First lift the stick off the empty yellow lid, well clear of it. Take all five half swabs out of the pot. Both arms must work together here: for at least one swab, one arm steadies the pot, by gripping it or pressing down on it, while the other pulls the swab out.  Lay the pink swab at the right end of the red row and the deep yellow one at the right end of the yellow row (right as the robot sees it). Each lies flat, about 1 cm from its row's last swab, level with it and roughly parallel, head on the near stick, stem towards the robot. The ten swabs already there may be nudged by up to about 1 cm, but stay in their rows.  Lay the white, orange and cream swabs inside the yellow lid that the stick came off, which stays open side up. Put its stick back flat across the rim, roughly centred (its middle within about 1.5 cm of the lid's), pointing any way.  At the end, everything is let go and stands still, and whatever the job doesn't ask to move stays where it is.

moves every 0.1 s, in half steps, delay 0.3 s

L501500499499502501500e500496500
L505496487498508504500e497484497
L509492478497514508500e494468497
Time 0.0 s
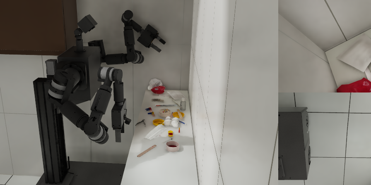C520 R478681597501600500489500401086e452654562 L542613791580560493462540416086e491623764

L511488468495522513500e493454498
L510482455494532514500e492442500
L508476441494540514500e486432499
L500470426494546514500e480428499
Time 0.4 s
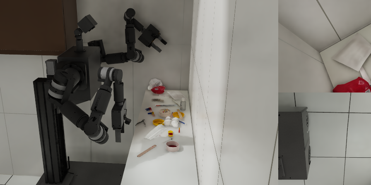C520 R478681597500600500489500401086e452654562 L544613788575565486454536419086e491618765

L490464413495554513500e474424502
L477458402498560510500e470422503
L461448394500564506500e466424504
L449446392501568501500e463428507
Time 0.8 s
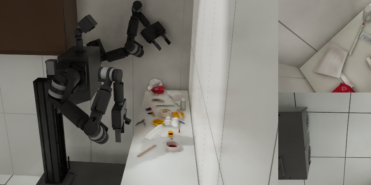C520 R478681597500600500489500401086e452654562 L545608775558571461427525437086e488604765

L434442394503568497500e460432507
L423446402506564495500e460440507
L418452415506560492500e462450506
L420456429507552490500e464456506
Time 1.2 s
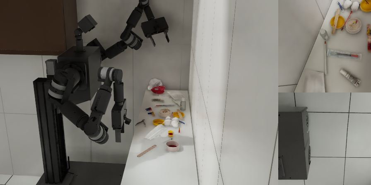C520 R478681597500600500489500401086e452654562 L536598752530573439405522479086e481589767

L431466444507542490500e469466505
L446476460506532492500e477476502
L468486478503520494500e487486501
L489494491500508497500e494496500
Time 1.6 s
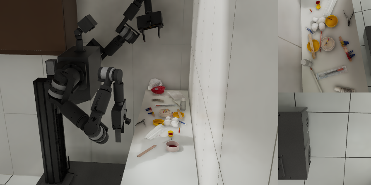C520 R478681597500600500489500401086e452654562 L520588735506575435406526521086e474578768

L496500496
hold
hold
hold
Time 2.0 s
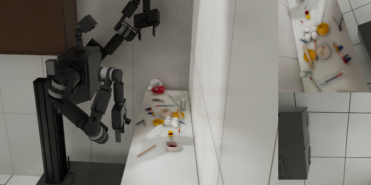C520 R478681597500600500489500401086e452654562 L514585731500576436410529534086e471576769

L500498497500498500500e499500499
L507498499499496501500e499498501
L517498501494492503500e500498503
L527496502493486504500e501498504
L535498503491482505500e501498507
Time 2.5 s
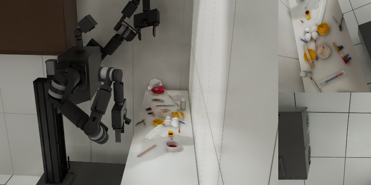C520 R478681597500600500489500401086e452654562 L514585731500576435410529533086e471576769

L544500506488478508500e501496507
L552504509488476511500e504496510
L558508512488474511500e505496512
L563516515488470514500e504496510
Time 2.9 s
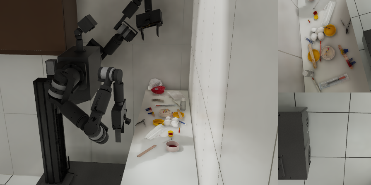C520 R478681597500600500489500401086e452654562 L520585732505572431406527522086e471575770

L567526519489468518500e505496512
L570538522491468519500e507498513
L568550524494468520500e508498512
L568562524496468520500e507498510
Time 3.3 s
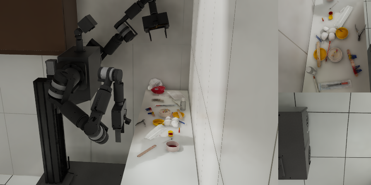C520 R478681597500600500489500401086e452654562 L533588734513567427402518499086e472574772

L563574523499468523500e508498512
L560586526503468521500e509500513
L552598520506474521500e511502512
L540606517509478522500e514502515
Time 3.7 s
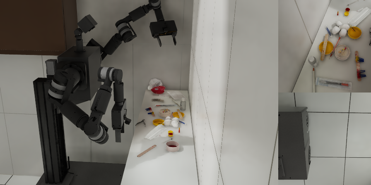C520 R478681597500600500489500401086e452654562 L548600739521566428403503474086e474574775

L532612514512480519500e512502510
L525614509515484516500e512504508
L518610502518488513500e512506508
L511608498519492509500e511504506
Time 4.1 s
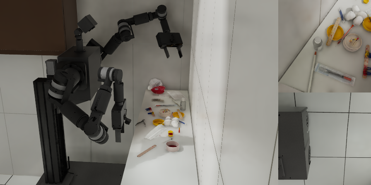C520 R478681597500600500489500401086e452654562 L559622744523574436411490456086e476574778

L505602487518498505500e511504503
L498594480518502502500e511506503
L497584470517506498500e511506503
L497572459516512493500e513508502
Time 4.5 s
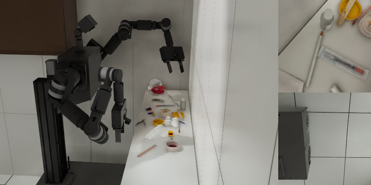C520 R478681597500600500489500401086e452654562 L562646744520583449416488447086e479575779

L493562452514514492500e511508500
L492550445510516490500e510508499
L491540437506518486500e509508497
L487530430503518486500e506506497
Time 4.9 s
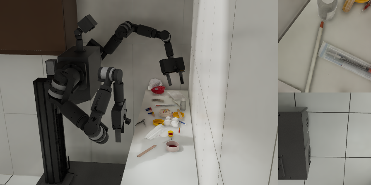C520 R478681597500600500489500401086e452654562 L561664737520589459413497451086e482577780

L486520429502520487500e507508496
L483512426499520487500e507506496
L480506429496518487500e504504496
L480502434495516488500e503502497
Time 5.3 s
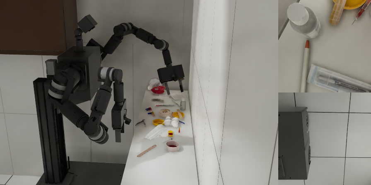C520 R478681597500600500489500401086e452654562 L559672723523589460407507464086e484578780

L481500444495512491500e503504497
L485496457496510493500e503502497
L490496468497508494500e501502499
L494498481e501502499
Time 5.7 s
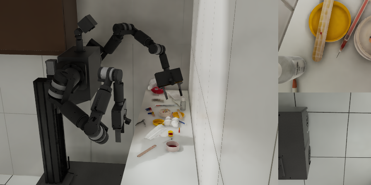C520 R478681597500600500489500401086e452654562 L555673708525585454404515476086e485580779

L497500494e500500500
hold
hold
hold
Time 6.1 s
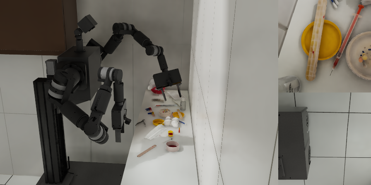C520 R478681597500600500489500401086e452654562 L553672702526583451404518480086e485580779

hold
L506508495500500500480
L512518489499500501480
L513524491499500501493
L513524491
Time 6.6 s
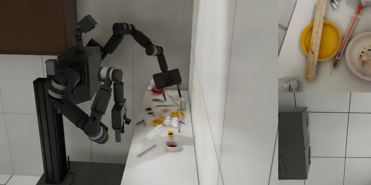C520 R478681597500600500489500401086e452654562 L554672701526583451404519480073e486581778

L507516493e521524513
L507516493500500503479e523526516
L513518493499500501479
L510522490499500501493
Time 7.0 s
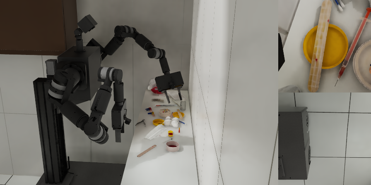C520 R478681597500600500489500401086e452654562 L556676699526583450404518479067e488585777

L510520490
L509516492
L507514493499500501479e518528511
L509514495499498501479e519530515
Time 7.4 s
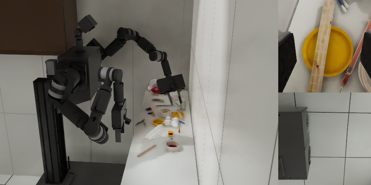C520 R478681597500600500489500401086e452654562 L558680697525583450404517479048e492591779

L509516497501498501493
L506514495
L506512495
L504510496e512522510
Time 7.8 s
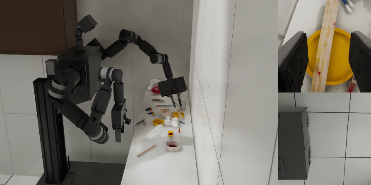C520 R478681597500600500489500401086e452654562 L560683696525583450404516479029e495596779

L503510497e514524515
L503508500499500501500
L503506500
L503508500
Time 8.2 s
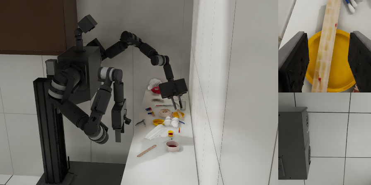C520 R478681597500600500489500401086e452654562 L561686695525583450404516479028e496601779

L501508499
L503506497
L501506499
L500506500e508516512
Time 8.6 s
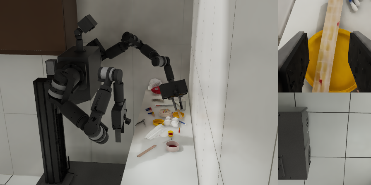C520 R478681597500600500489500401086e452654562 L562687695524583449404515478028e498604780

L503506500e509520513
L504506502
L501504501
L500504500
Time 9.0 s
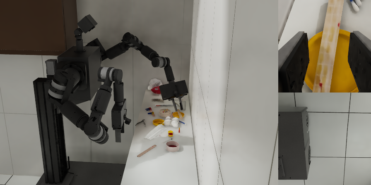C520 R478681597500600500489500401086e452654562 L562688694524583449403515479028e498606781

L501504499
L501506499e507516507
L503506500e505516509
L500506500
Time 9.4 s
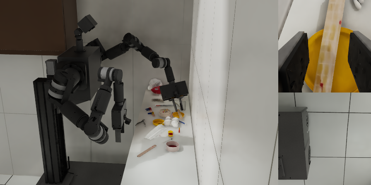C520 R478681597500600500489500401086e452654562 L563689694524583449403515478028e499607781

L500504500
L503504500
hold
hold
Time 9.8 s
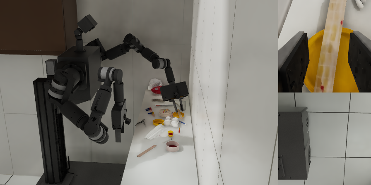C520 R478681597500600500489500401086e452654562 L563690694524583449403515479028e500610782

hold
hold
hold
L500504500
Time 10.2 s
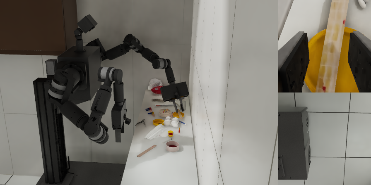C520 R478681597500600500489500401086e452654562 L563690694524583449404515478028e500610782

L500506500
L500504500
L500504500
L500504500
L500504500
L500506500
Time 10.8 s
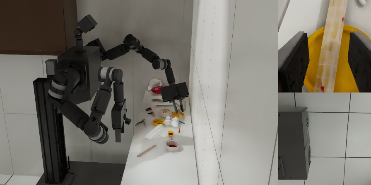C520 R478681597500600500489500401086e452654562 L563691694524583450403514478028e500611781

L500506500
L500504500
L500504500
L500504500e504512507
